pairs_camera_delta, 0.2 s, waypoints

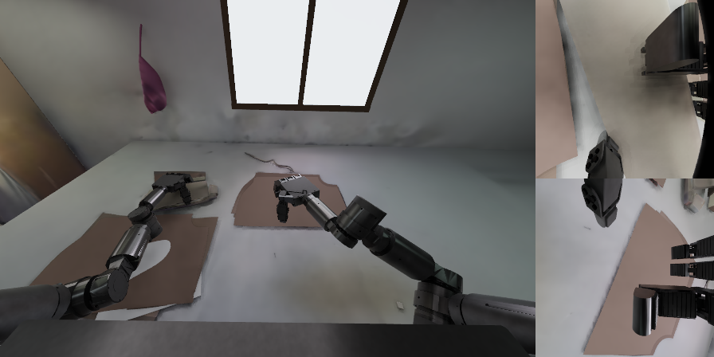R 69 109 675, -19 78 60, -18 57 -80, 107, tips -60 -36 151, -95 -158 147, -70 -177 144, -6 -90 64. L -422 84 888, 21 80 56, -44 -44 79, 112, tips -59 55 144, -92 188 127, -64 203 126, -11 105 33. Base. Camera 660, 1 -79 -61

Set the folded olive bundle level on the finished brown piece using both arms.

R: position x=+4 y=-2 z=+2 rotation rx=+0.2 ry=+0.6 rz=-0.4 grip=+3 thumb thumb_x=+0 thumb_y=+0 thumb_z=+0 index index_x=+0 index_y=+0 index_z=+0 middle middle_x=+0 middle_y=+0 middle_z=+0 | L: position x=+1 y=-6 z=-8 rotation rx=+1.8 ry=+2.1 rz=-1.9 grip=-51 thumb thumb_x=-1 thumb_y=+0 thumb_z=+0 index index_x=+0 index_y=+0 index_z=+0 middle middle_x=+0 middle_y=+0 middle_z=+0 ring ring_x=+0 ring_y=+0 ring_z=+0 | base forward=+0 left=+0 turn_left=+0.0
